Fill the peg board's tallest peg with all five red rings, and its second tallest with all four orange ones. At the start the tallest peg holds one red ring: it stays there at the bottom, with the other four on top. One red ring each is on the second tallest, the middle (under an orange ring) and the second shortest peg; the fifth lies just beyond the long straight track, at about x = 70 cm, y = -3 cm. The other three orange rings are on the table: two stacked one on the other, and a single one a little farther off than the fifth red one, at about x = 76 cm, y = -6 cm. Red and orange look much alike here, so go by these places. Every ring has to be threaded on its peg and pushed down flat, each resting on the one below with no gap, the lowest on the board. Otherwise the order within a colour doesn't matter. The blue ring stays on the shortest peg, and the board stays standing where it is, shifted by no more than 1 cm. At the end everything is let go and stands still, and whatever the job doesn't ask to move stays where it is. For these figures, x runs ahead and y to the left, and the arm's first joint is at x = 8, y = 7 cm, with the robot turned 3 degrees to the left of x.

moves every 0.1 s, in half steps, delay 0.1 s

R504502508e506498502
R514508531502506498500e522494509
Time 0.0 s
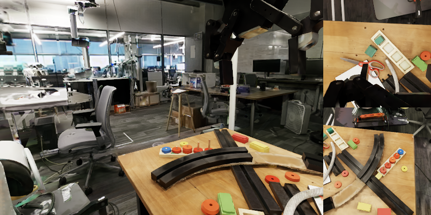C513 R528512309501597476449521583082e418424280

R529518567504512496500e547486520
R546532612508518492500e576480534
R558548657512524491500e605476555
R560566693514530491500e628478576
R555582722516536493500e643484597
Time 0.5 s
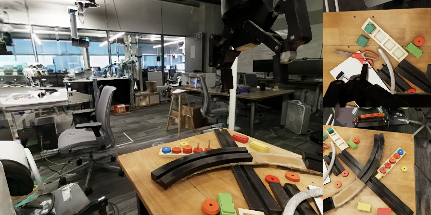C513 R534517328504598481459519589082e429423285

R544600742516540495500e650496617
R528614753518544499500e647510633
R521586681512532501500e607514603
R507594680512534501500e599524607
R493600685514538501500e590534610
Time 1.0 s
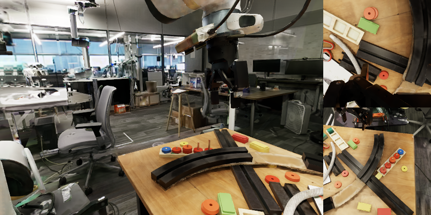C513 R538536367504599489479511597082e450423303

R474612702516542503500e584544618
R458620698516540505500e574552623
R456614672512536505500e562554615
R467594634510530504500e545550594
R482564589506524504500e531538565
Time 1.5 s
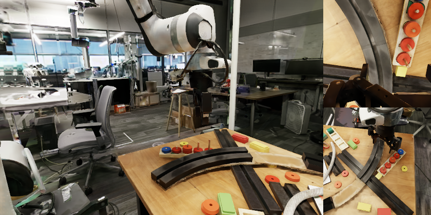C513 R529554398501600497499503600082e461429320

R496532550506516502500e518522537
R505508526504510502500
R507496514504506500500
R504492508
R500494506
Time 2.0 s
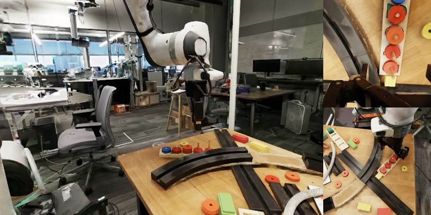C513 R528561406500600499506501600082e465433327

R500496504
R498496504
R498496504
R498498502
hold
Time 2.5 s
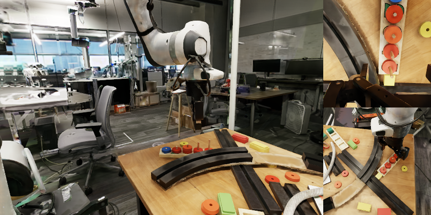C513 R528561407500600500507500600082e465433327

hold
hold
hold
R506518500500500500483
R512536503500502500483
R514558503500502500476
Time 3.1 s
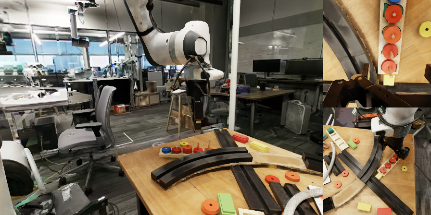C513 R528561407500600500508500600075e465433328

R514576505500502502486
R512582505498500502492
R510578506
R508556508
R508548508
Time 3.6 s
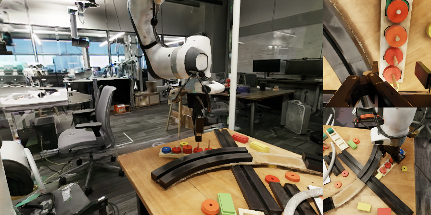C513 R530573407500600500509500600055e469438333

R508540508
R506538506
R506534506
R506530504
R506528506
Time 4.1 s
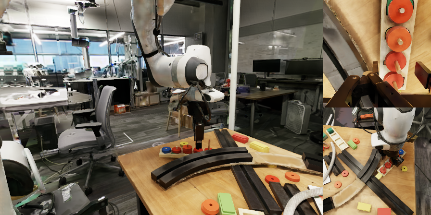C513 R530578407500600500509500600055e471440335

R506528504
R506524504
R504524504
R504524504
R504520504
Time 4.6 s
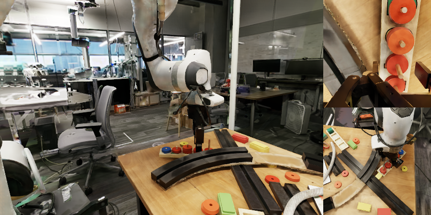C513 R530581407500600500509500600055e472442337

R504516504
R504512504
R504510504
R504508504
R504506502
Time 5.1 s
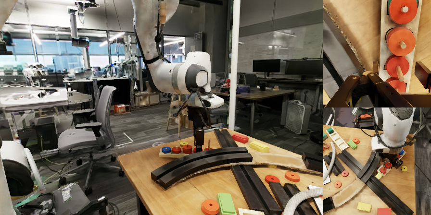C513 R530583408500600499509501600055e472443337

R502504502
hold
hold
hold
hold
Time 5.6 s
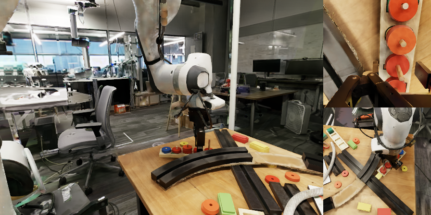C513 R531584408500600499509501600055e473444338

hold
hold
R498498498500500500470
R498498498500500500470
R498498498500500500473
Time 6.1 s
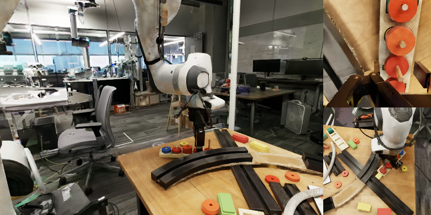C513 R531584408500600500508500600047e473444338

R498498498500500500482
R498498498500500500490
R498498498500500500490
R498498498500500500490
R498496498
R498496498
R498496498
R498494498
R498494498
R498494496
R498494496
R496496496
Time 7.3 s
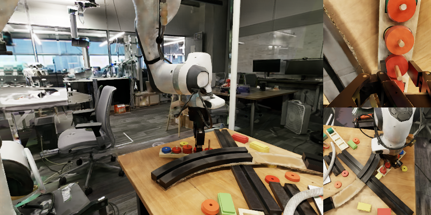C513 R531583408500600500508500600035e473443338

R496498494
R496498496
R498498496
hold
R500498498
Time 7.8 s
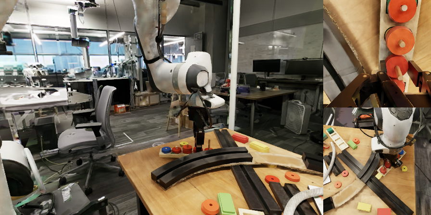C513 R530583408500600500508500600035e473443337

R500496498
R498496498
R498494498
R498492498
R498488496
R498486496
R498484496
R498482496
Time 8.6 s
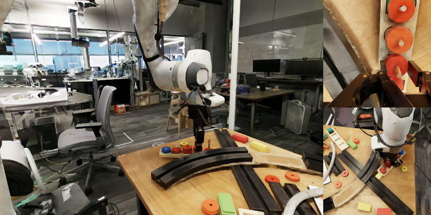C513 R530581408500600500508500600035e472442336

R498482498
R498482498
R500482498
R500482498
R500484498
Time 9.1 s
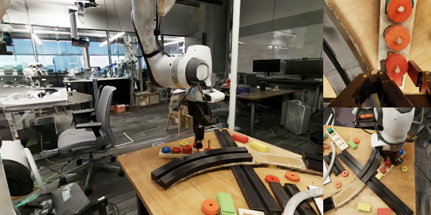C513 R530577407500600500508500600035e471440335

R500484498
R500484498
R500482498
R500482498
R500482498
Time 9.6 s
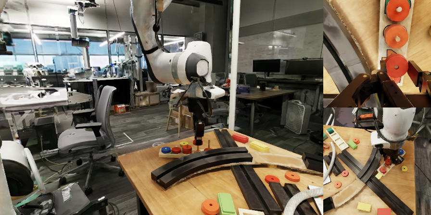C513 R530574407500600500508500600035e470439333

R500482498
R500482500
R502472500
R504462500
R524464499
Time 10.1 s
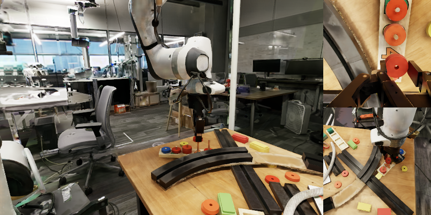C513 R530571407500600500508500600035e469437332

R540472498
R552482497
R546492500
R542502504
R540508508
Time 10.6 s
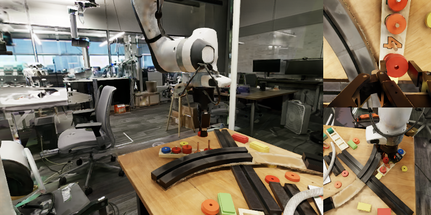C513 R534566406500600500508500600035e469436330

R539512510
R541514512
R537516512
R531520513
R525526513
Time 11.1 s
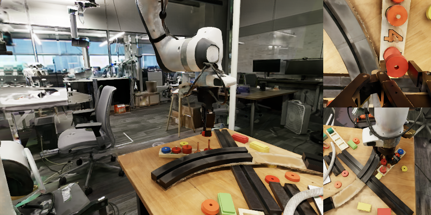C513 R538566405500600501508500600035e470437330

R523528511
R521526513
R523522513
R523516515
R523512515
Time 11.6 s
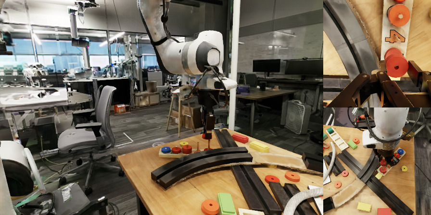C513 R538568405499600500508501600035e471438331

R523512515
R523512513
R521512511
R514510509
R508506506
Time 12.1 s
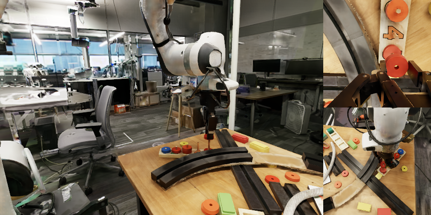C513 R541570406499600500508500600034e472439332

R502502504
hold
R496496500
R496496498
R496496498
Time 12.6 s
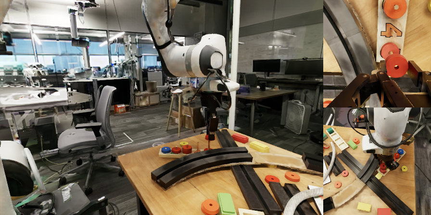C513 R541570407500600500508500600034e473441333

R496496496
R498496496
R498496496
R498496496
R496496496
R496496496
R496498496
R496498496
R494500496
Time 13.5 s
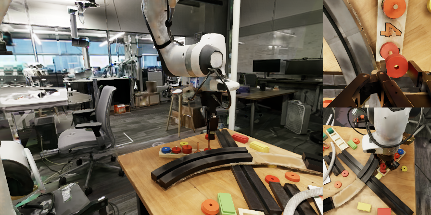C513 R541570407500600500508500600034e473440333

R494500494
R494502496
R496502498
hold
hold
hold
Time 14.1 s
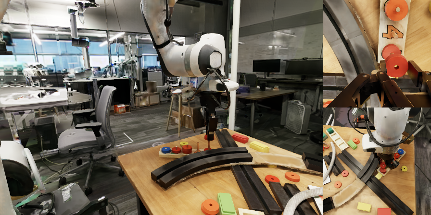C513 R540570406500600499508501600034e473440333

hold
R502502502
hold
R502504502
R502504502
R502506502
R502506502
R502506502
R502506502
R502506502
R502506502
R502508502
R502508502
R502508502
R502510502
R502510502
R502508502
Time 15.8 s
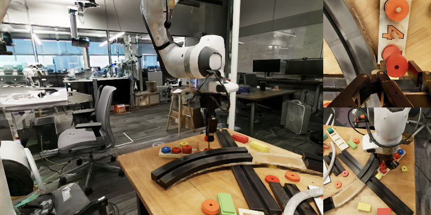C513 R540571406500600500508500600034e473440333

R502506502
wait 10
R502504504
R504512504
R504518506
R504522506
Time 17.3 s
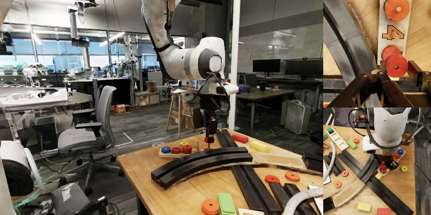C513 R541573406500600500508500600034e474441334

R504524506
R504524506
R504524506
R504524506
R502524506
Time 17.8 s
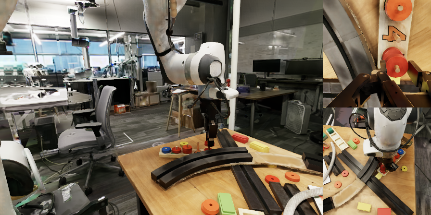C513 R541577407500600499508501600034e475443336

R502524504
R502518504
R502516504
R502516506
R502514506
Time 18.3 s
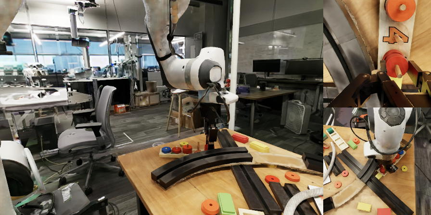C513 R541580407500600499508501600034e476445337

R500510504
R498508502
R498504502
hold
R498502502502500500521
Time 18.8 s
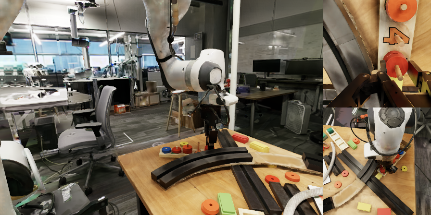C513 R541581407500600499508501600034e476445338

R498502502502500500521
R498500500500500500520
R498500498500500500512
hold
hold
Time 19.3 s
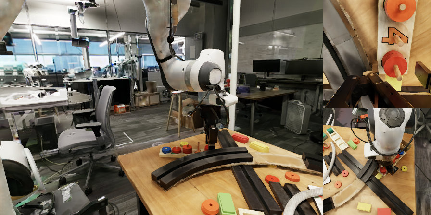C513 R541581407500600500508500600055e476445337

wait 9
R494484496
R492470494
R470466495
R446464497
R420472498
R412478498
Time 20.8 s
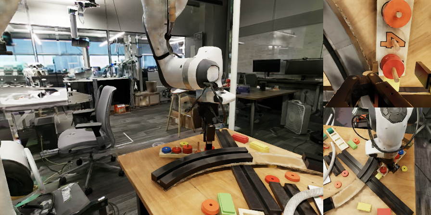C513 R538579408500600501509499600055e475443336

R416482498
R438484495
R452490492
R464496492
R470498493
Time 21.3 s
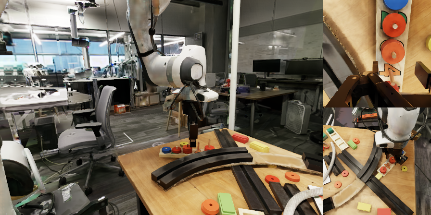C513 R524578409498600501509500600055e469439335

R476500495
R484502497
R492504496
R498506496
R502508496
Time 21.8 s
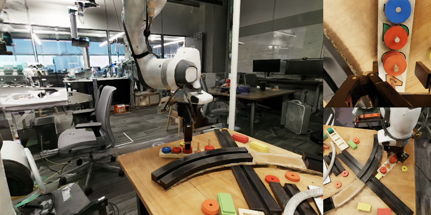C513 R520580409498600500509500600055e468439335

R502512498
R504510500
R504508502
R506504502
R506504502
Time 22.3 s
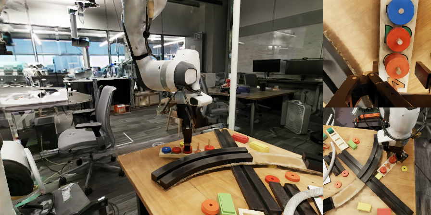C513 R520581408499600501509500600055e468439335

R506502502
R504502502
R504502502
R504502502
R504500502
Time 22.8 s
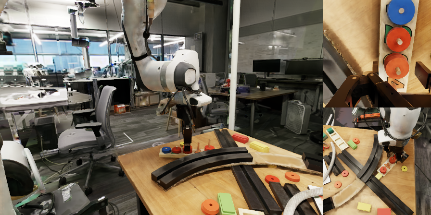C513 R520581409500600500508500600055e468439336

R506500502
R504500502
R504500502
hold
hold
hold
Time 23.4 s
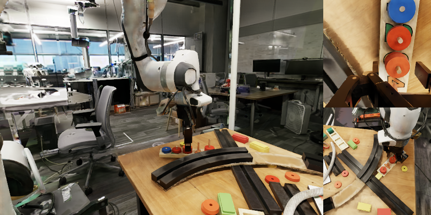C513 R520581409500600500508500600055e468439336

hold
R498500500500500500469
R498498500500500500469
R498498500500500500472
R500498500500500500482
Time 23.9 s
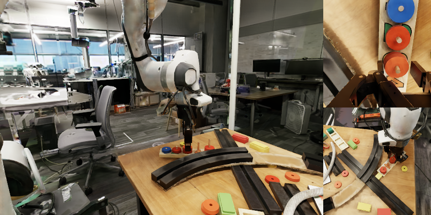C513 R520581409500600500508500600039e468440336

R500498500500500500489
R500498500500500500489
R500496498500500500489
R498496498
R498496498
R498496498
R498494498
R498494498
R498494498
R498492498
R498492498
R498492498
R498494498
R498496496
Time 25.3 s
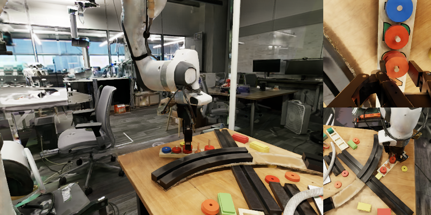C513 R521580409501600501508499600036e468439336

R498498494
R498498494
R498498496
R498496496
R498494496
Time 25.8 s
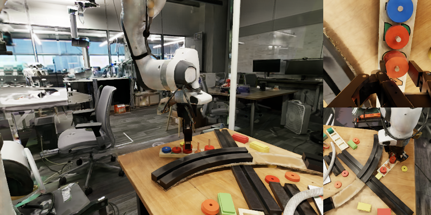C513 R520580409500600500508500600036e467439335

R498492496498500502490
R498490496
R498488496
R500484498
R500484498
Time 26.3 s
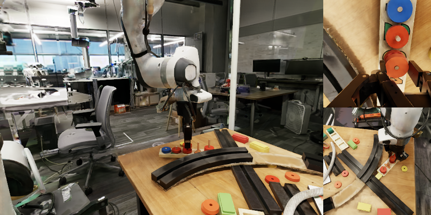C513 R520578409500600499508501600036e467438335

R500484498
R500484498
R500484498
R500484498
R502472498
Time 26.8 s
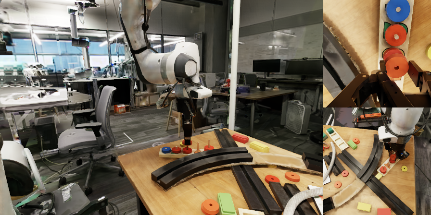C513 R520575409500600499508501600036e466437333

R502462498502500500490
R522466497
R538474496
R546486496
R540496498
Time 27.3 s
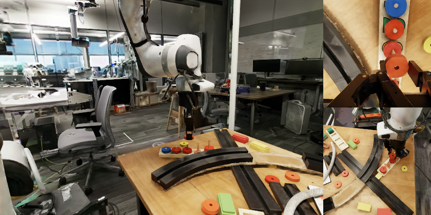C513 R522569408500600500510500600036e465435331

R536504502
R532508506
R530512509
R533514510
R527516513
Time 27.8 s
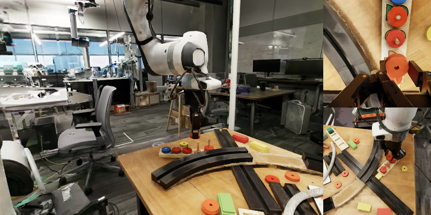C513 R528568406501600499510500599036e466435330

R521522513
R517528513
R515532513
R515528515
R515522515
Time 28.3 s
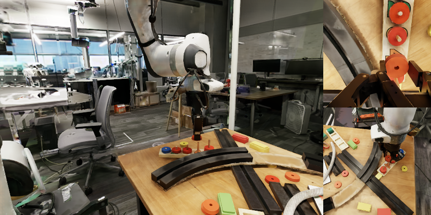C513 R528570406500600498510502599036e467436331

R517518517
R517514517
R515514517
R515514515
R513514513
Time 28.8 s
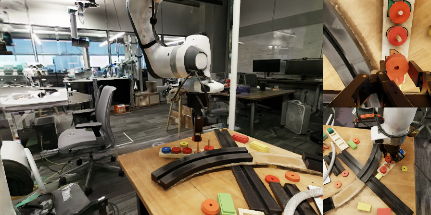C513 R529571406500600498509502600036e468437332

R509512512
R502508510
R496502508
R494498506
R494496502
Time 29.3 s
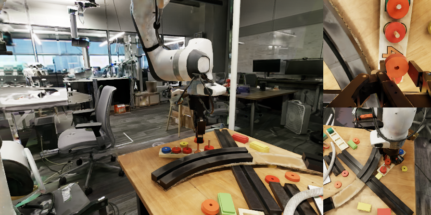C513 R531573407500600499508501600036e469438333

R496496500
R498496496
R498496496
R498496496
R498496496
R498496498
R498496498
R498496498
R498496496
R498498496
R496500496
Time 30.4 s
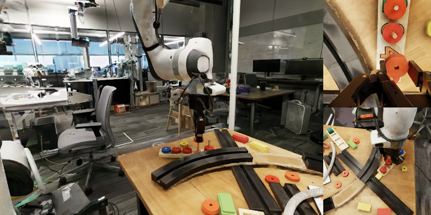C513 R531572408500600500508500600036e469438333

R496500496
R496500496
R498502496
R498504498
R498504498
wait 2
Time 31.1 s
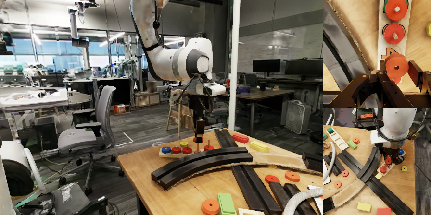C513 R530573408499600500508500600036e469438333

R500502502
R502502502
R502504502
R502504502
R502504502
R502506502
R502506502
R502506502
R502506502
R502506502
R502508502
R502508502
R502510502
R502510502
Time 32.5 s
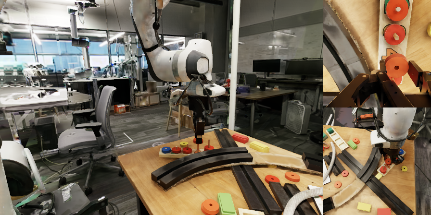C513 R530574408500600500508500600036e470439333

R502508502
R502506502
hold
hold
hold
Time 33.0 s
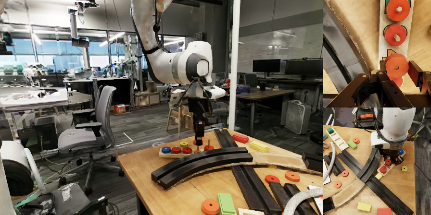C513 R530575408500600500508500600036e470439334

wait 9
R502506502
R502512502
R502518504
R504522506
R504524506
R502524504
R502524504
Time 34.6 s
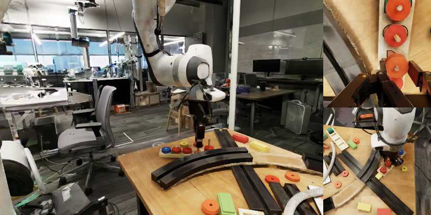C513 R531578408499600500508500600036e471441335

R502522504
R502522504
R502522504
R500516502
R500516502
